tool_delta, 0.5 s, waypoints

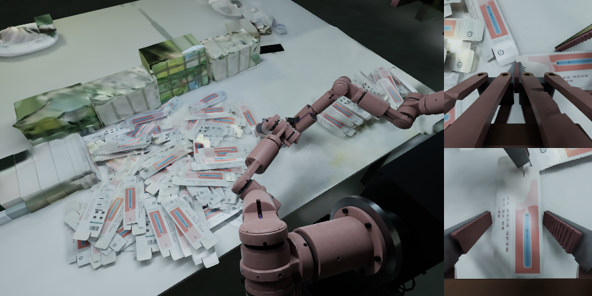R 266 956 852, -54 84 -1, -2 0 100, 78. L 179 934 852, 3 82 57, 100 1 -7, 0. Camera 962, 0 77 64, 100 0 0

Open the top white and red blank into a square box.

R498500496500500500484 L497501502500500500500
